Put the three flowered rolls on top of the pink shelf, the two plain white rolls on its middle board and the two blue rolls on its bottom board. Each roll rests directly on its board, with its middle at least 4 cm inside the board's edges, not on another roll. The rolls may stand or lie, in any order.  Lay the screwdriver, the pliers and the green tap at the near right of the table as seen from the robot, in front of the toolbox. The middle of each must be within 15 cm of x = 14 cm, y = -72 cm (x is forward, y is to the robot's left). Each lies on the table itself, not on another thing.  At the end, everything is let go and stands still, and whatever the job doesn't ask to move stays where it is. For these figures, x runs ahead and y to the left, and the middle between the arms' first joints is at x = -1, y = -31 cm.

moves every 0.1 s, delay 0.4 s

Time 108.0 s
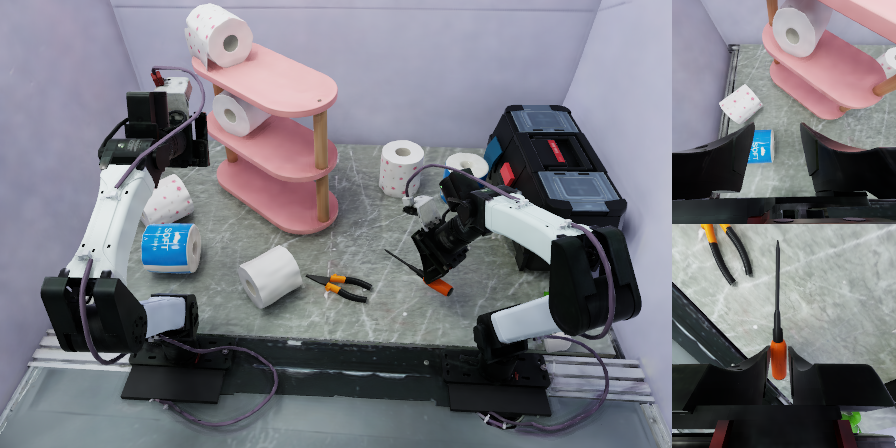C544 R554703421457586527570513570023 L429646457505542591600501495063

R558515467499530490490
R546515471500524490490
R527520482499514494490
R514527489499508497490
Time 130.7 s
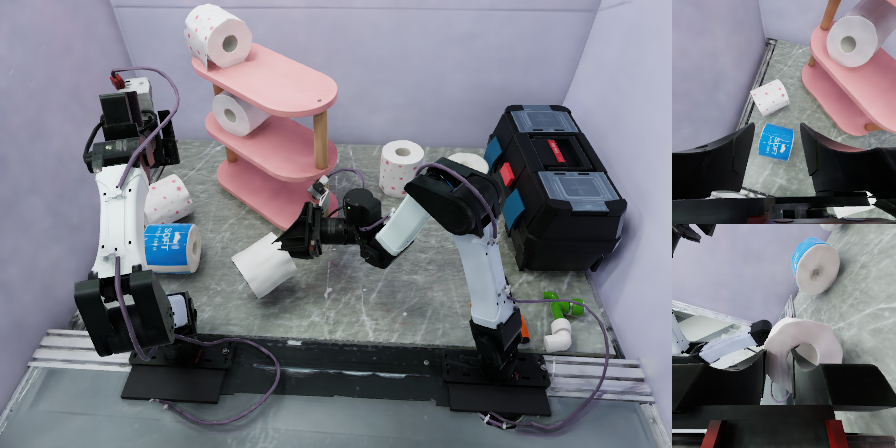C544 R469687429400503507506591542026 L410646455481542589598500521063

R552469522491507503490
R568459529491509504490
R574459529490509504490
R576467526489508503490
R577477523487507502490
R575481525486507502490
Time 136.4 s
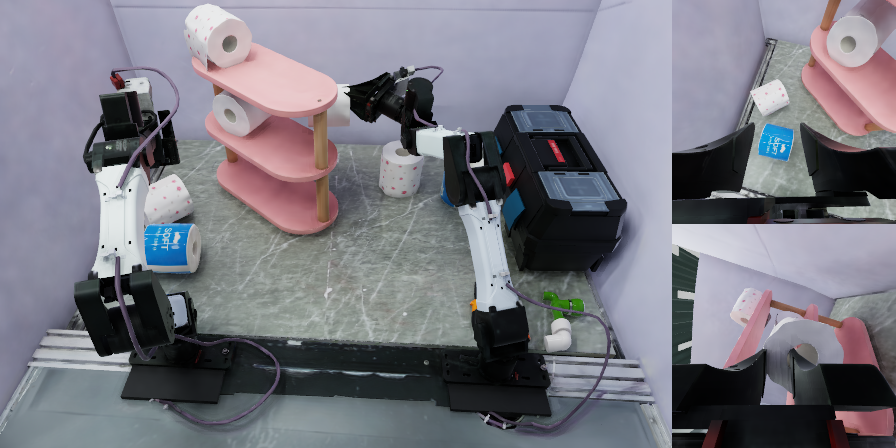C544 R505651524420483558502595530026 L410646455481542589598500521063

hold
R501509503
R501510504497501500490
R501510505497501500490
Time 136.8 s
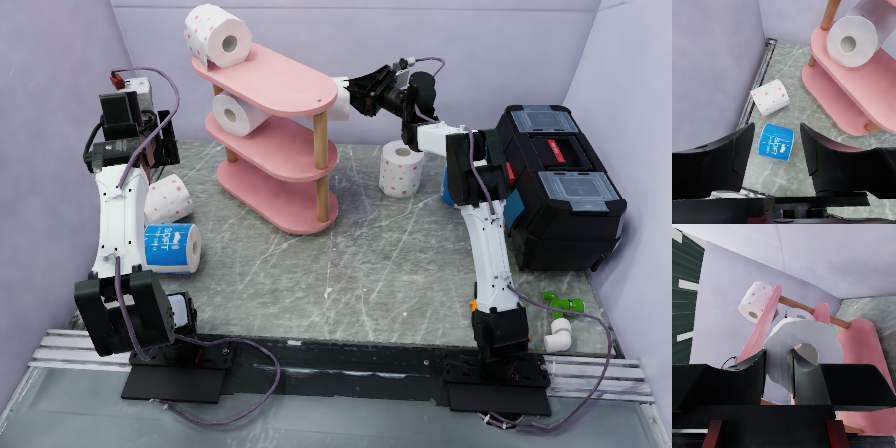C544 R504644519419479554501593537026 L410646455481542589598500521063

R501510505497501500490
R501507504
R501507504
R501507504
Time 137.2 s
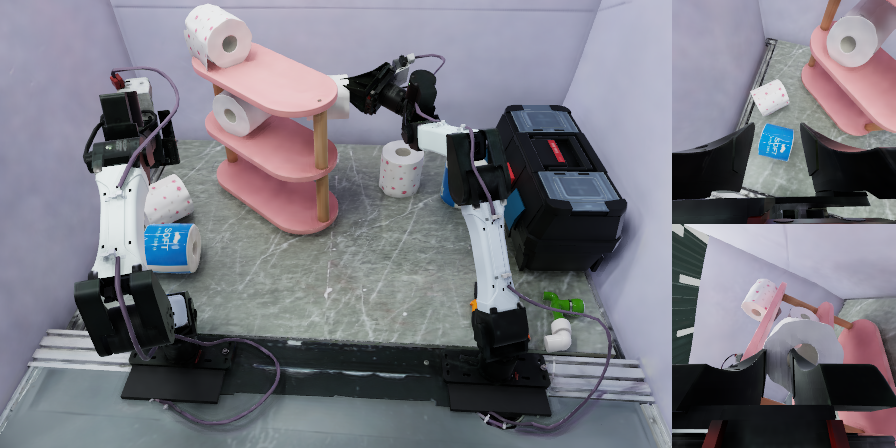C544 R504643518418478553501592539026 L410646455481542589598500521063

R501507504
R501507504
R495507497498499500490
R489507490499497500490
R480508481499494500490
R472504472501491500490
R467497468503490501490
R468491467504490501490
R473488468505493502490
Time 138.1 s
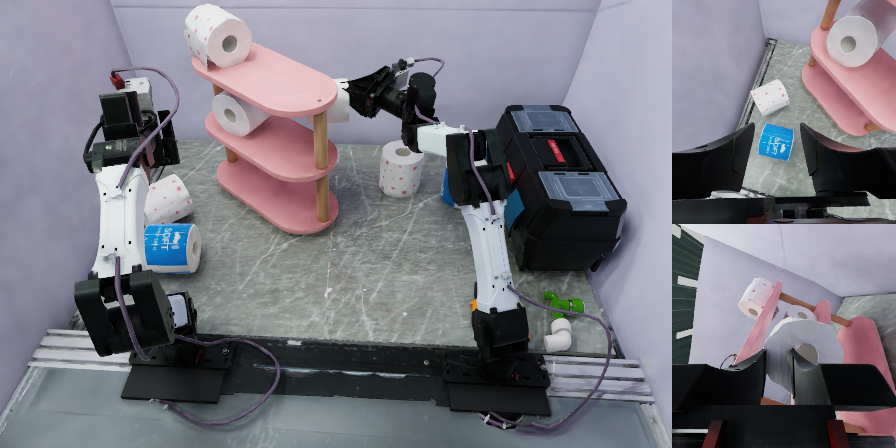C544 R504646518418480553501593536026 L410646455481542589598500521063

R477489469505496502490
R482493473504497501490
R484497476503496500490
R487497482503496499490
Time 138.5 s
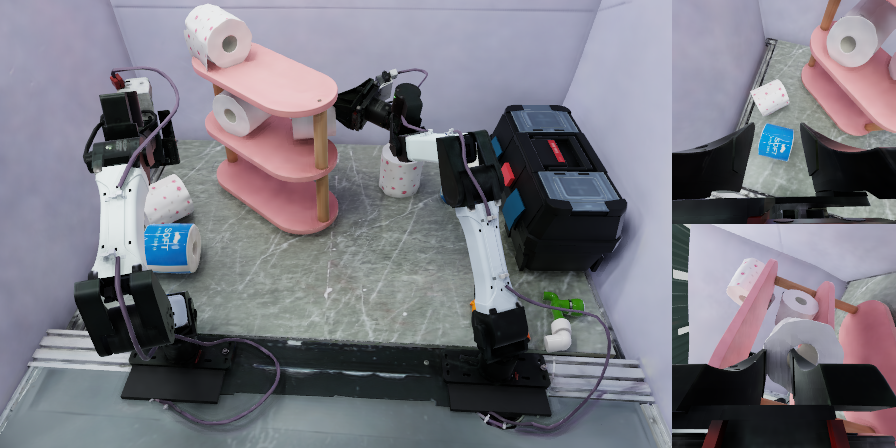C544 R494651511414482548499594534026 L410646455481542589598500521063

R492498487501497499490
R493497489500497498539
R493497489500497498539
R493497489500497498536
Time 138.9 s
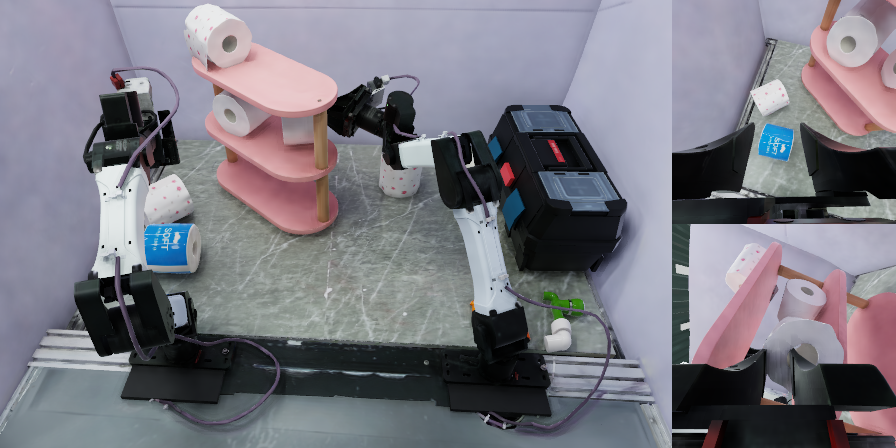C544 R490651506414479546497593536026 L410646455481542589598500521063

R493507492497497497500
R494506494498497497500
R497500495
R498499496
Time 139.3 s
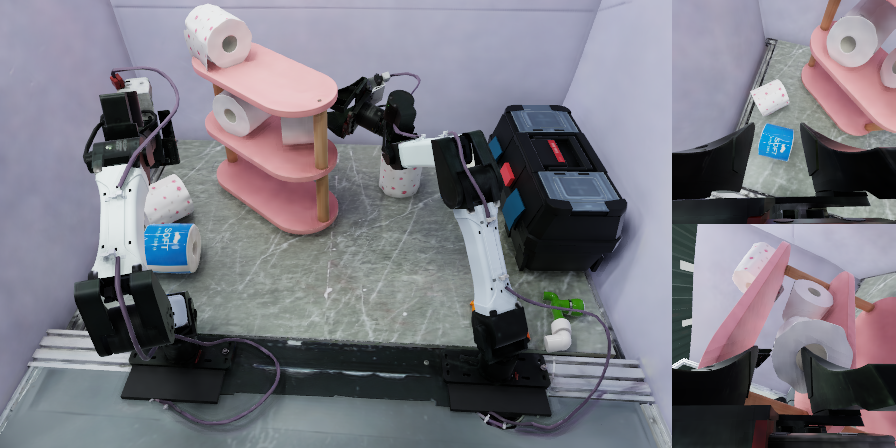C544 R490649505414477546495592538062 L410646455481542589598500521063

R499498497
R499497498
R499497498
R500497499
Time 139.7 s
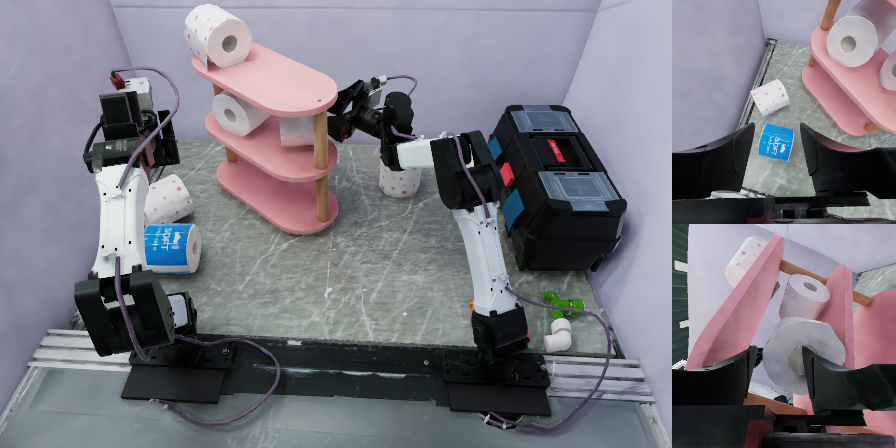C544 R489651504413480545497593536064 L410646455481542589598500521063

R500497499
R500497500
R500497500
R500497500
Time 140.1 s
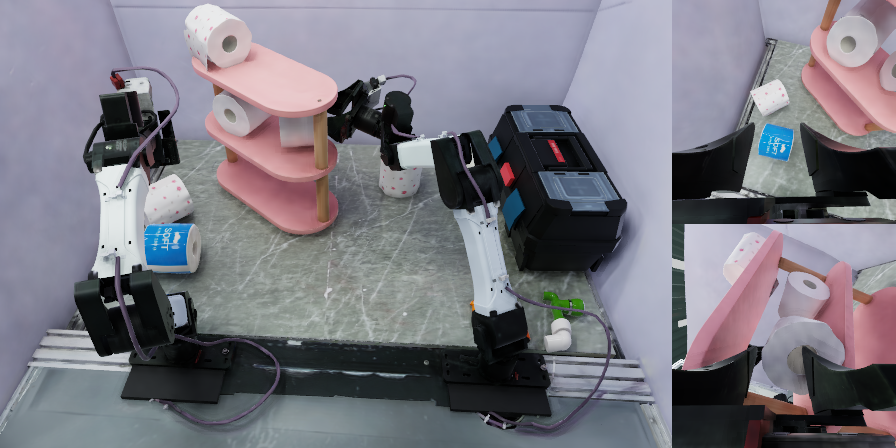C544 R489651503413481544498593536064 L410646455481542589598500521063

R500497500
R501497500
R501497500
R501497501
R501497501
R504497498
R506497495500501501500
R511498495499502500500
R516499496498503500500
R520500500498504500500
R523501503498505500500
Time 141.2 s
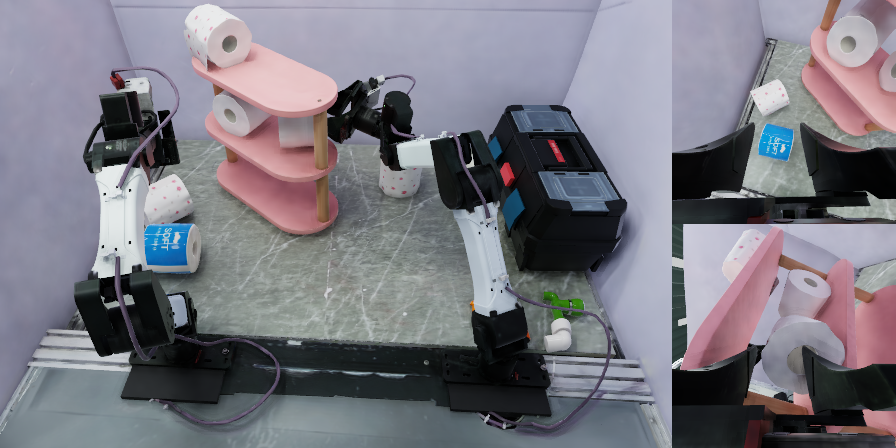C544 R488651503412481544497593536064 L410646455481542589598500521063

R525502506498505500500
R526501508498505500500
R521499507499505500500
R515499506499503500500
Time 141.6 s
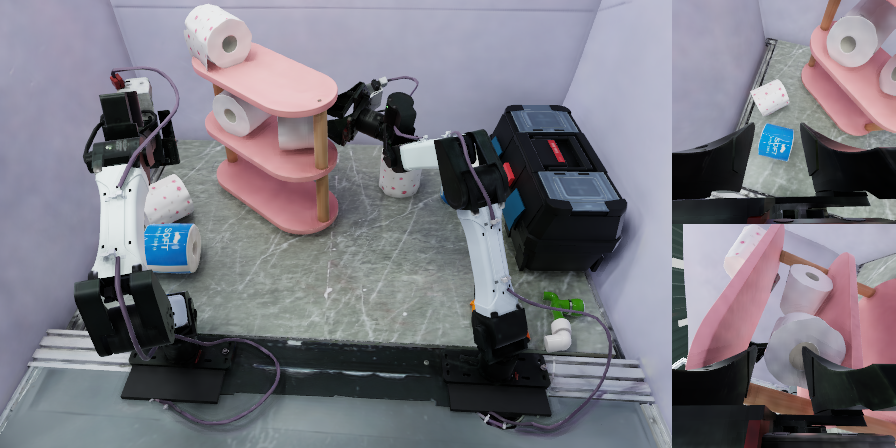C544 R490651499412482544498594534064 L410646455481542589598500521063

R510500504
R508501505
R508502505
R508502505
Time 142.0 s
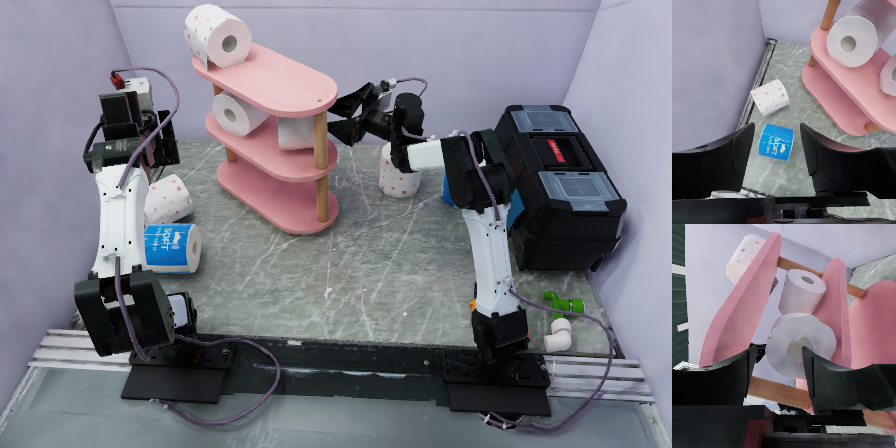C544 R494651500413483547500594533064 L410646455481542589598500521063

R508502505
R507502504
R504502502
hold
hold
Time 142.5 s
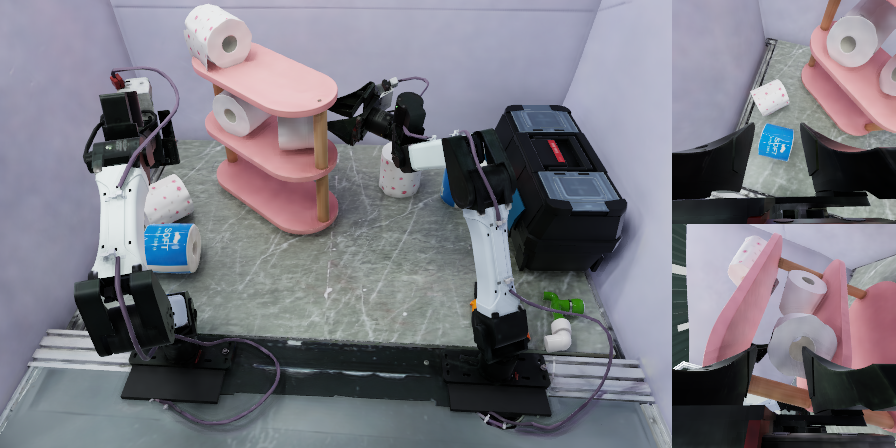C544 R495651500414483547500594533064 L410646455481542589598500521063

hold
hold
R505502500501500499500 L495509496494496506500
R511505500501501498500 L490517491488493513500
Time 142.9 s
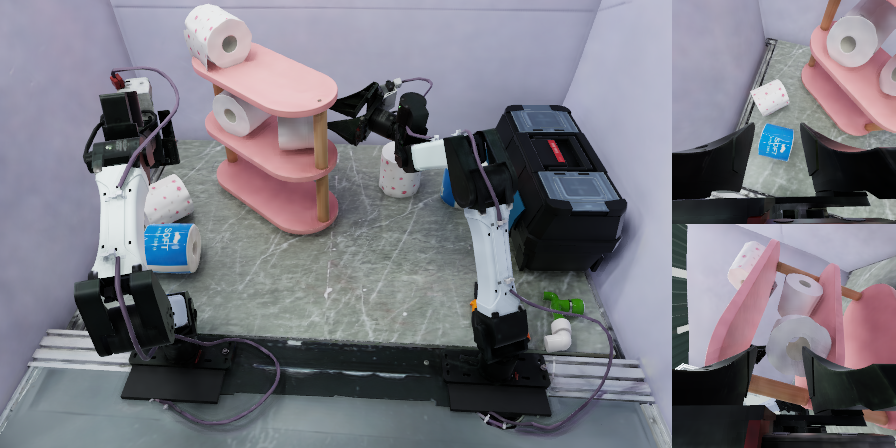C544 R497651501414484549500595532064 L410646455481542589598500521063

R521512496503505491500 L494534486479490523500
R530517491505510484500 L500548483471490532500
R544520475509515472500 L511563481469488539511
R553520464513519464500 L514573480468485546511
R563522453514520456500 L518577479477484551508
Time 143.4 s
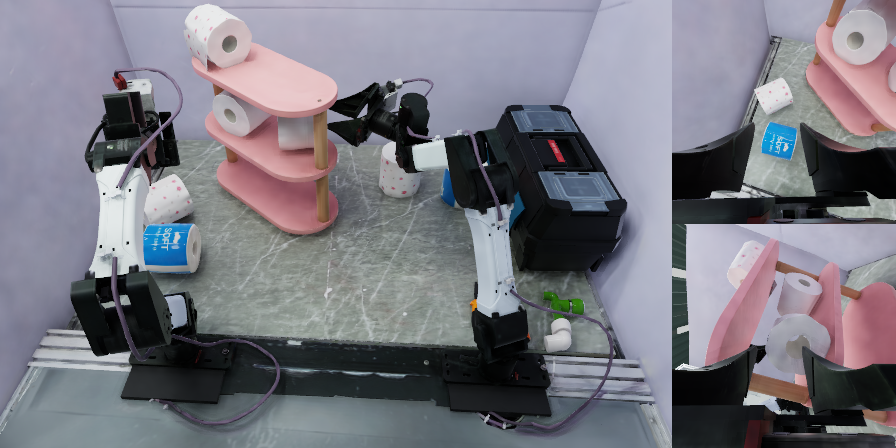C544 R498652501414485549501595531064 L410647454476544587597507523063

R568526451514521451500 L520572480487485555500
R571533450511520448500 L513560480497491553500
R573541449507520446500 L508545483505497548500
R575543449504519445500 L499525488508501536500
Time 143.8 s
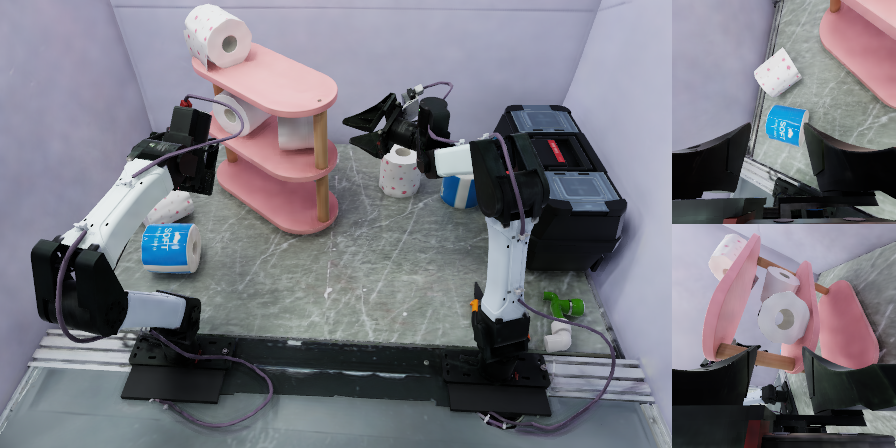C544 R511656490419501559526590534064 L421666452461557572589544513074

R578541448502518444500 L495513492508503526500
R577535450501516447500 L493500495506503516500
R575531451500515449500 L493494496504503511500
R564531459499512456500 L494491497502502509500
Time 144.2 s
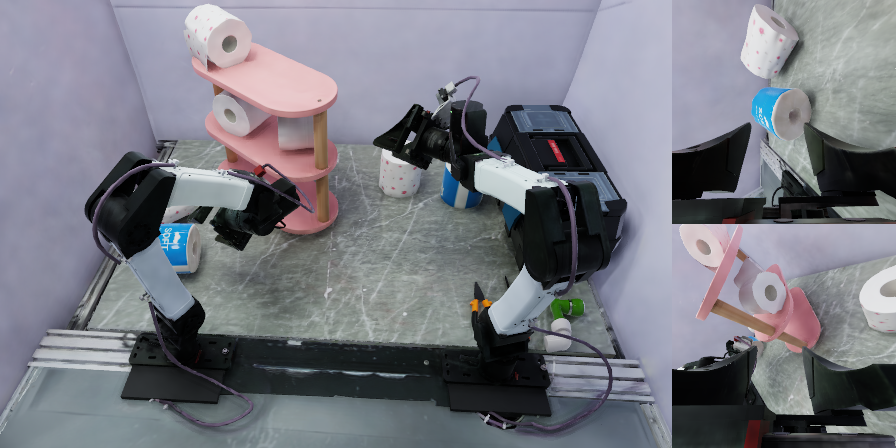C544 R530655471437520575567563539064 L431692448434542562556583504074

R554530466498510463500 L494492497501502509500
R537528479496507474500 L494492496500502509500
R524523490496504483500 L494492496500502509500
R513517499496503489500 L494493496499502508500
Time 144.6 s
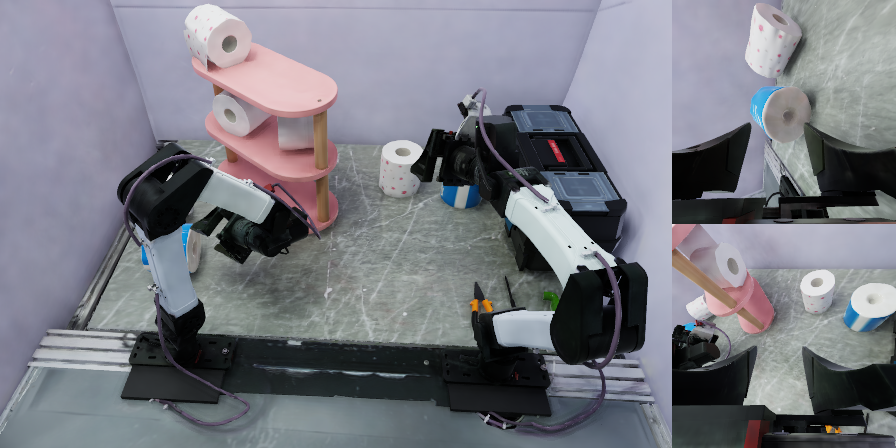C544 R550656454462532587592524531064 L431696447430532564547588507074

R508516504495502493500 L495495497499502506500
R505512506496502494500 L497497498499501504500
R503510506497501496500
R503509507497501496500
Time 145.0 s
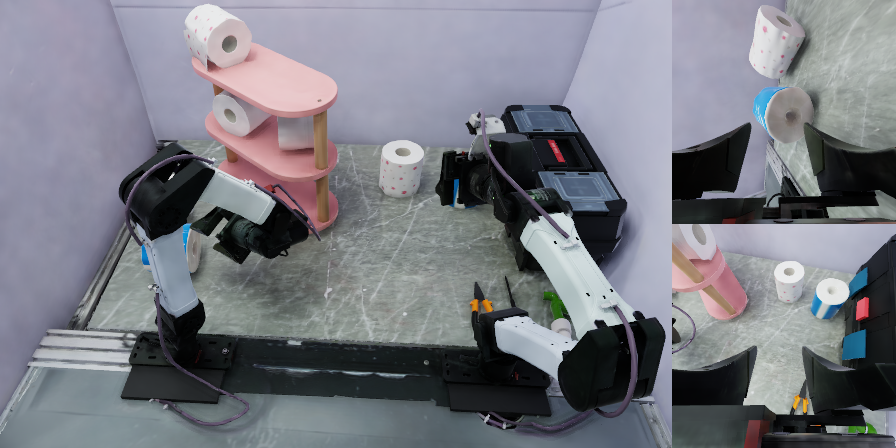C544 R561658444475536590597503526064 L430695447430529565544590507074

R502509507497501497500
R501508506497501497500 L501501501
R501506505 L501501501
R501501503 L501501501
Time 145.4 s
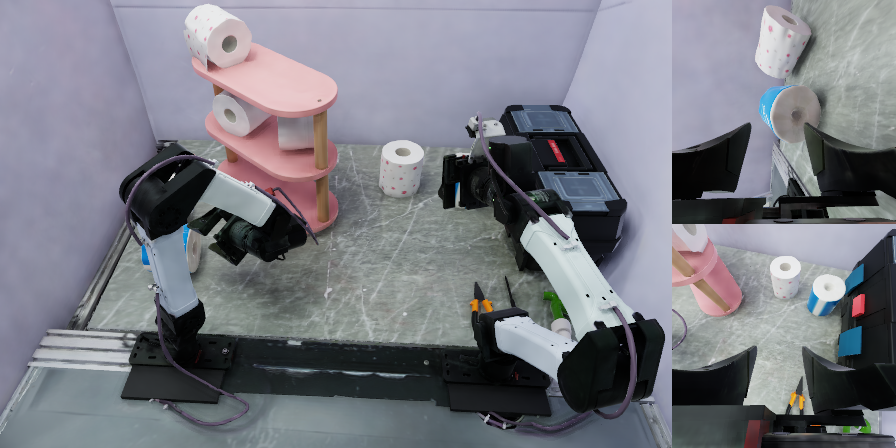C544 R562660444477538590597500525064 L429694446429526566539592506074

R500498501 L501501501
R499496500 L501501501
R499497500 L501501501
R499497500
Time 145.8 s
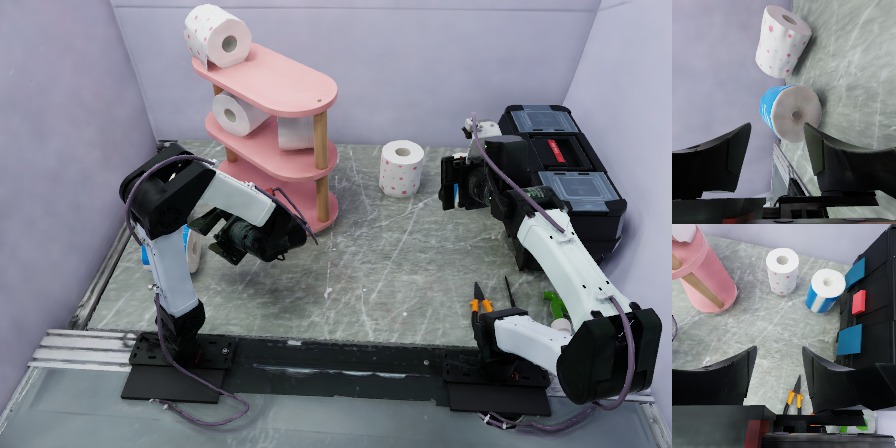C544 R563663445479542589597498523064 L429694446429526566539592506074

R499497500
R499497500
R499497501
R499498501
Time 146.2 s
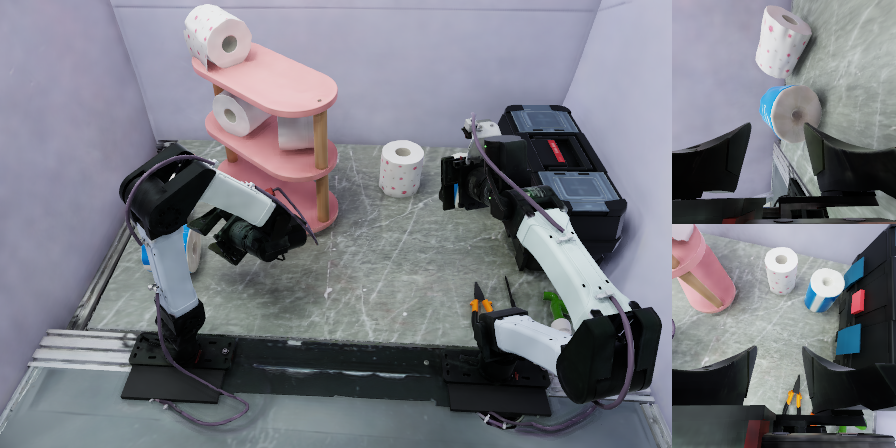C544 R563663446480542589597498523064 L429694446429526566539592506074

R499497501
R499497500 L495502500499496500500
R499497500 L489503499498492500500
R499498500 L485505501498490501500
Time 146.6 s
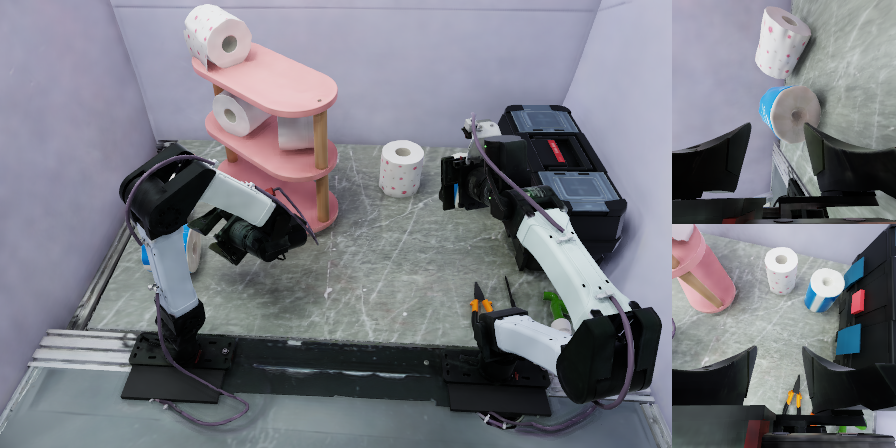C544 R563663446480542589597498523064 L429694446429526566539592506074

L480505501497488501500
L480505500497489501500
L481504500497490501500
L482504500497491501500
L482505500497491501500
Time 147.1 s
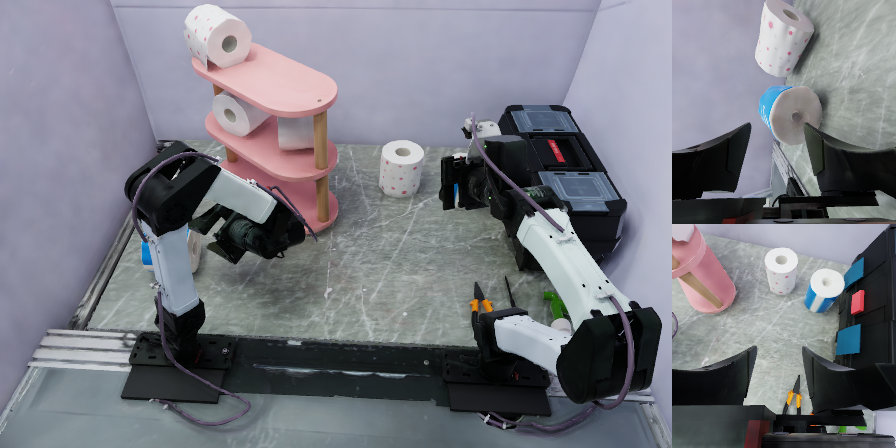C544 R563663446480542589597498523064 L427695447425526561538592507074

L483505500497491501500
L483505501498491501500
L485505502498491500500
L486504502499492500500
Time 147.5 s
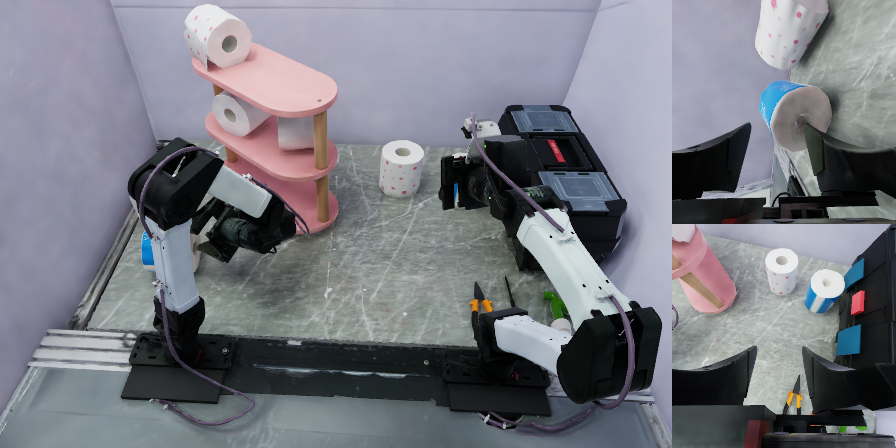C544 R563663446480541589597498523064 L421696447419526553535593509074

L492503502499495500500
L496502501499497500500
hold
hold
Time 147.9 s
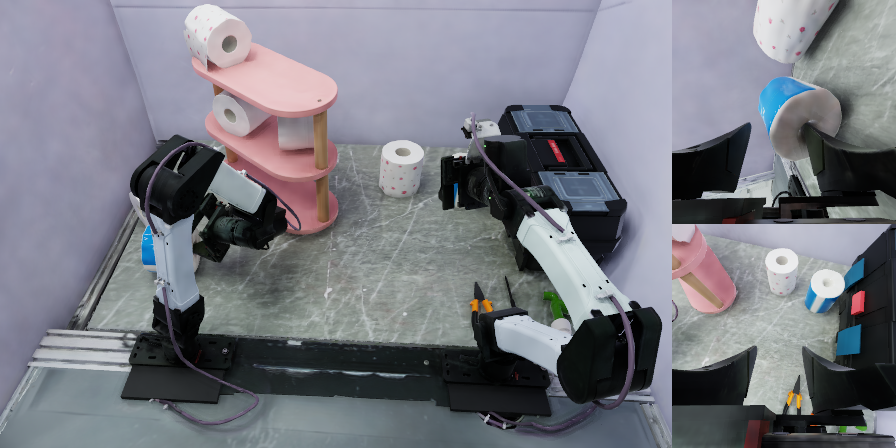C544 R563663446480541589597498523064 L415698447414526544533594510074

hold
hold
hold
hold
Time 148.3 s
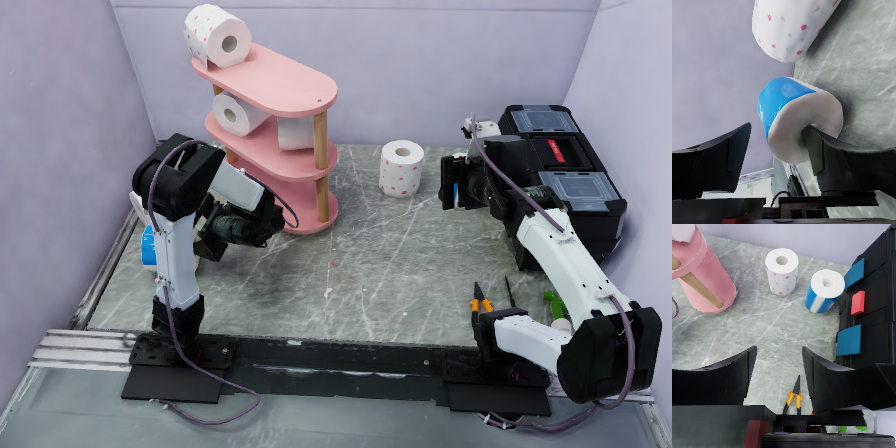C544 R563663446480541589597498523064 L414698448413526542532594510074

hold
L499500498
hold
hold
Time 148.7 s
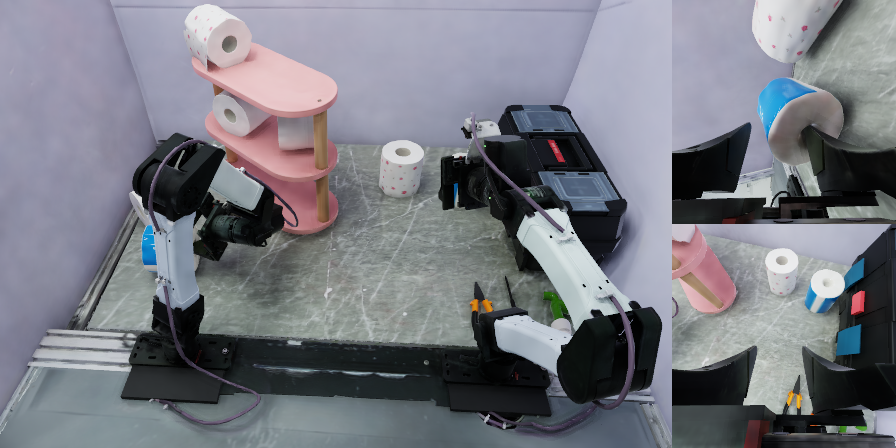C544 R563663446480541589597498523064 L414698448413526541533594511074

L499495497499500500460
L498489496498500501460
L498484496499500501460
L500482498501500499460
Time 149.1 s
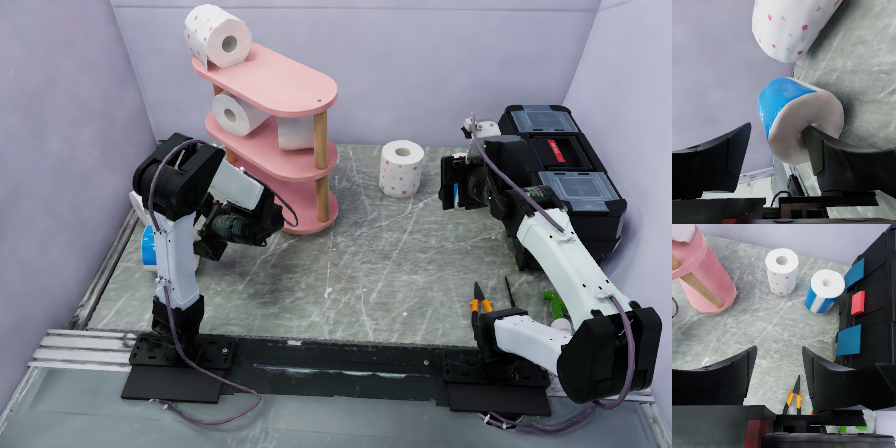C544 R563663446480541589597498523064 L414698448412526541532594510074

L500484499503500498460
L501487500503500498461
L500482500502501500462
L499476500501501501463
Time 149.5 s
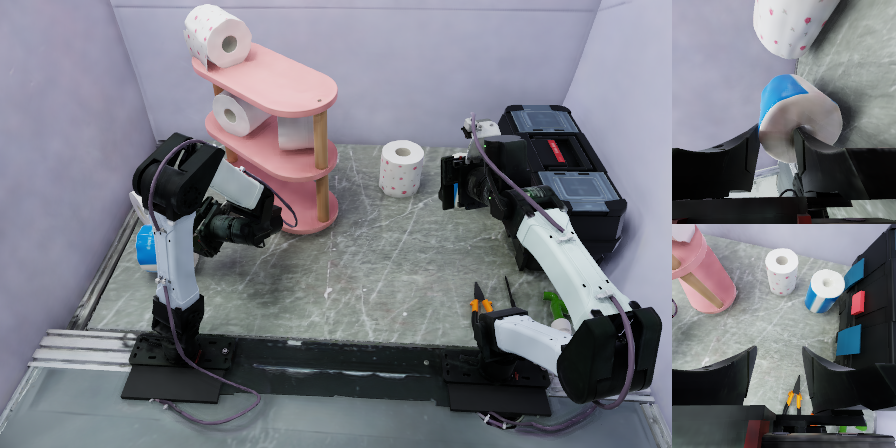C544 R563663446480541589597498523064 L413697447412526540530595507040

L500472502503501501463
L501471503504501500490
L500478502504502501490
L499484501503502501490
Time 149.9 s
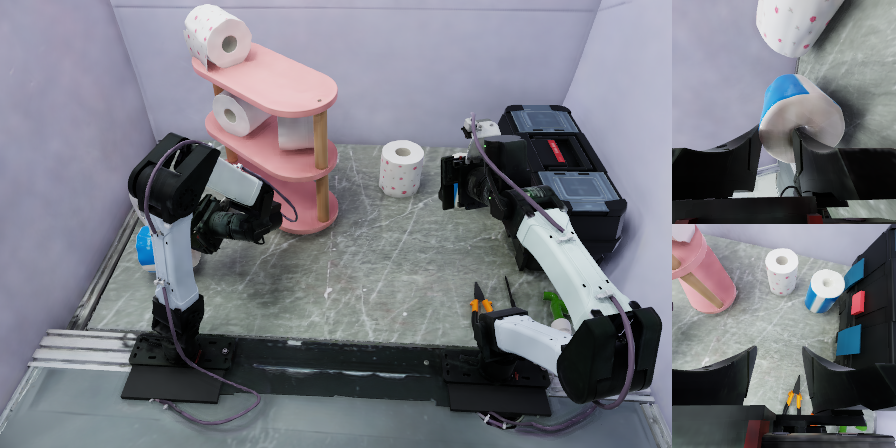C544 R563663446480541589597498523064 L413695446412528539533594507037

L498488500502502501490
L499490500
L499491500
L499491500
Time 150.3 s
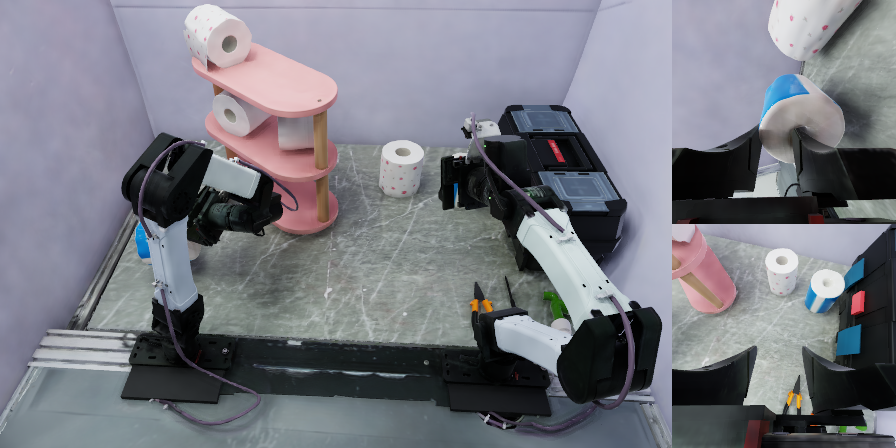C544 R563663446480541589597498523064 L414690447412528539534594509036

L499492500
L499494500
L499496500500501503490
L499498500499501503490
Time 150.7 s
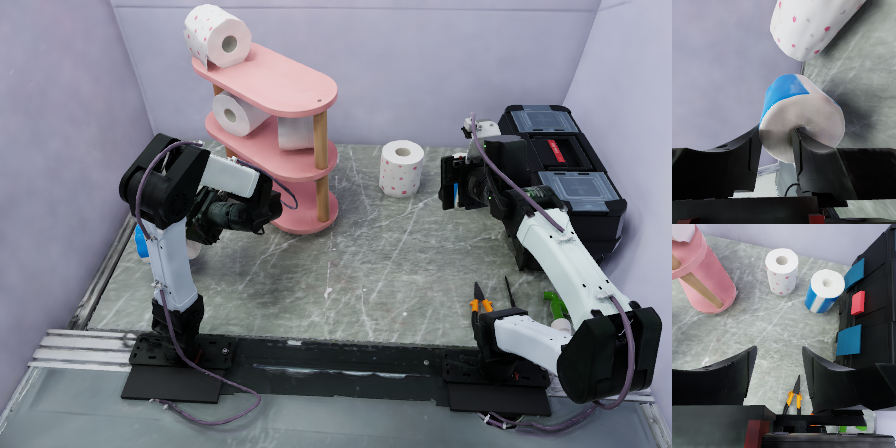C544 R563663446480541589597498523064 L414689447412528539535593510036

L499498501
L500499501
hold
hold
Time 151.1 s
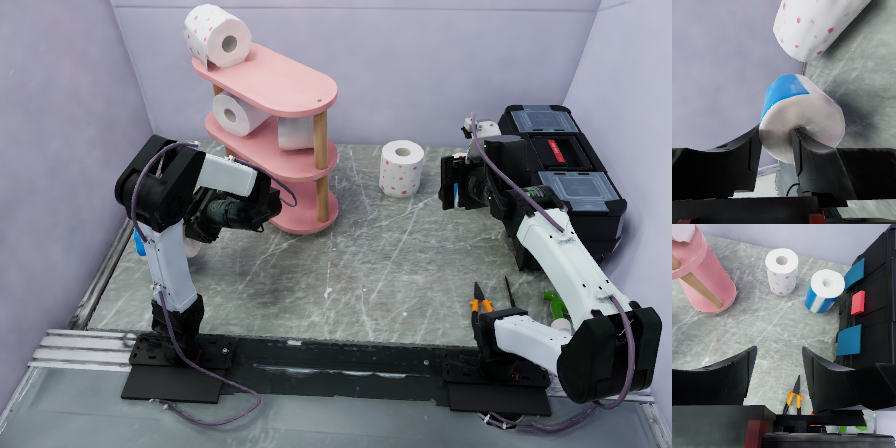C544 R563663446480541589597498523064 L414688447413528540535593510036

hold
hold
hold
hold
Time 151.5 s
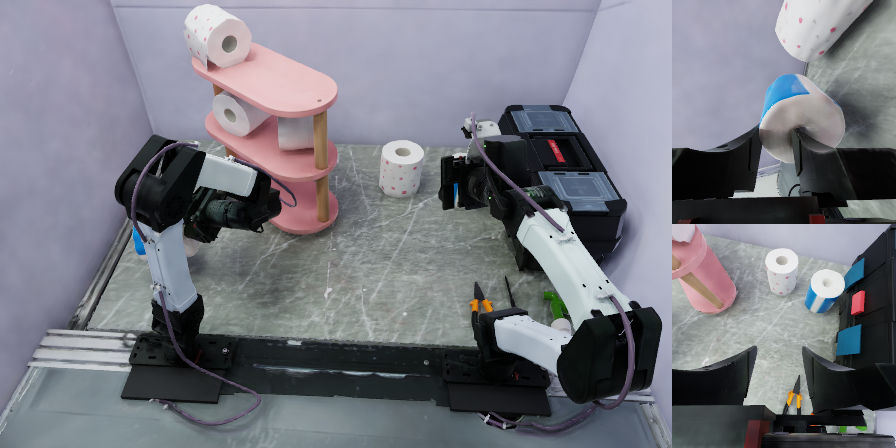C544 R563663446480541589597498523064 L413687447413527540534594510036

hold
hold
hold
hold
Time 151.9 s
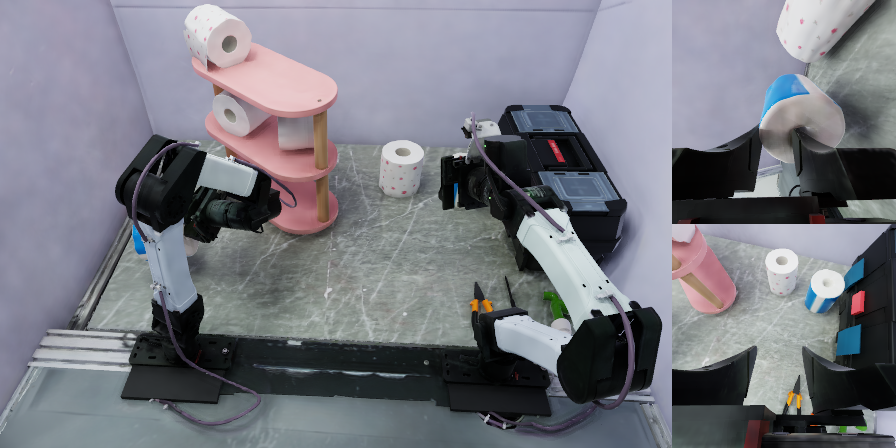C544 R563662446480541589597498523064 L413687447412526540533594510036

L505498504499502495490
L511496508498504490490
L520487516501513475490
L530480523505521460490
L533474527509534452490
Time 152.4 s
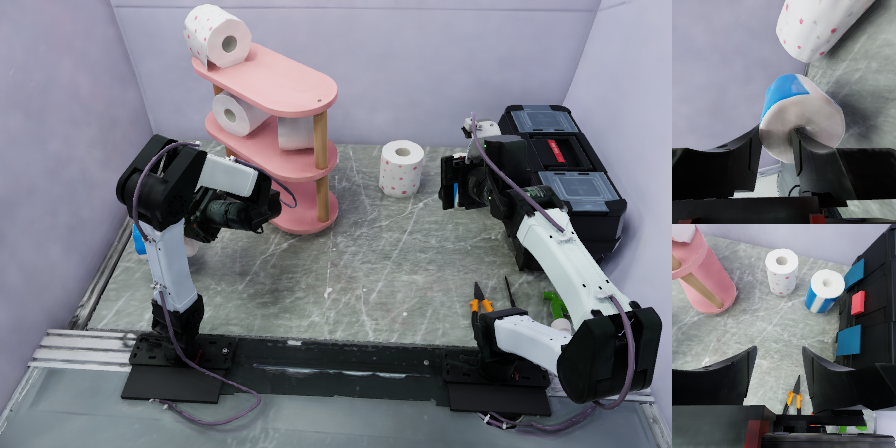C544 R563662446480541589597498523064 L413687447412526540533594510036

L534474530510546453490
L532479533511557467490
L537476538517565478490
L543470544524569492490
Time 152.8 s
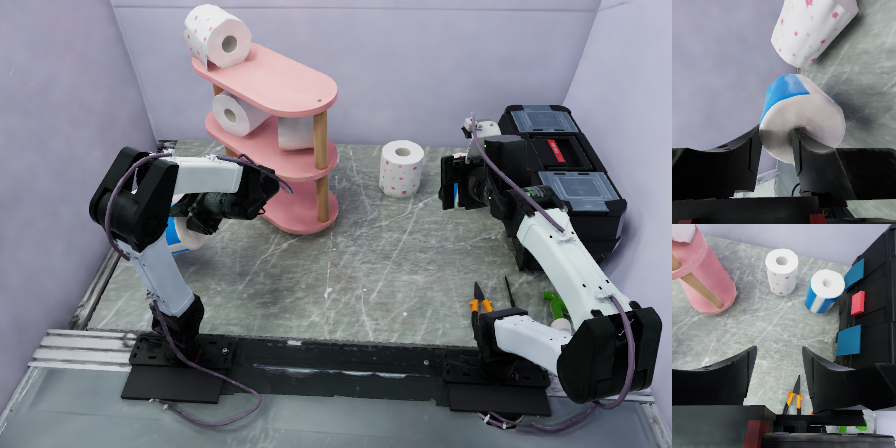C544 R563662446480541589597498523064 L416682449423541549551586509036

L547461547532571501490
L550453548538571511490
L551447545543570519490
L551443540547569526490
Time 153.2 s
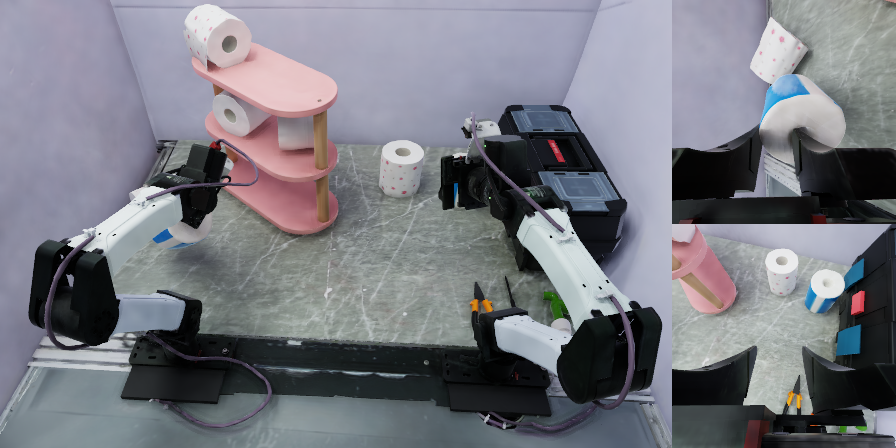C544 R563662446480541589597498523064 L417679449463556574576564489035

L551439534551569531490
L547441527554568534490
L544443521557569537490
L537457517557566536490
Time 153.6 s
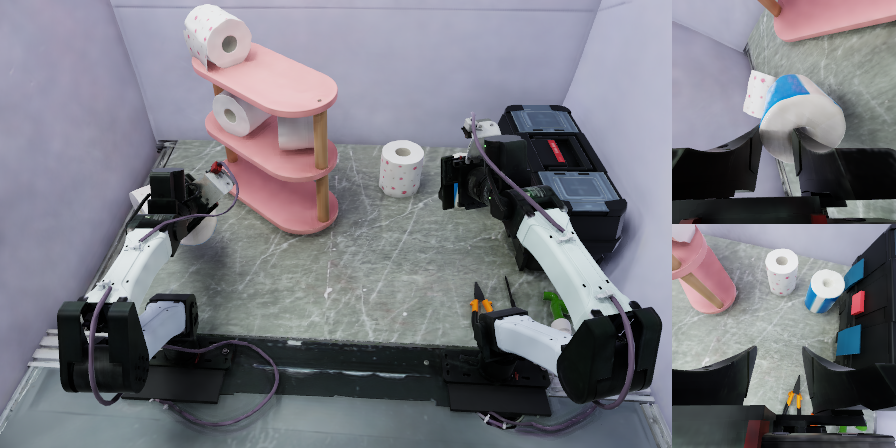C544 R563662446480541589597498523064 L420683455502545589562569463035

L532466514557565535490
L526475514554557529490
L521482513550550524490
L520476513542538517490
